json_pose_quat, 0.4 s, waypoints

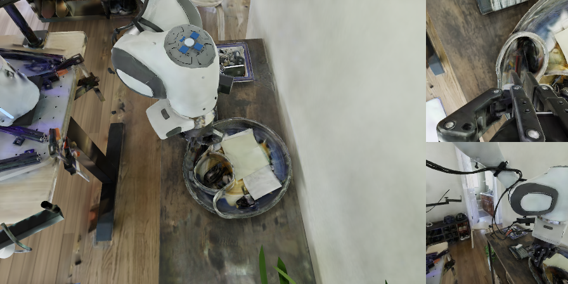R 542 -213 85, -3 7 -100, 95 -32 -5, 12. Camera 564 -526 700, 3 45 -89, 100 -6 0
{"arm": {"position": [0.542, -0.213, 0.085], "rotation": [0.039, -0.813, -0.581, -0.010], "gripper": 0.012}}

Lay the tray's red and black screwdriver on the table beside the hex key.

{"arm": {"position": [0.543, -0.211, 0.030], "rotation": [0.039, -0.818, -0.574, -0.011], "gripper": 0.011}}
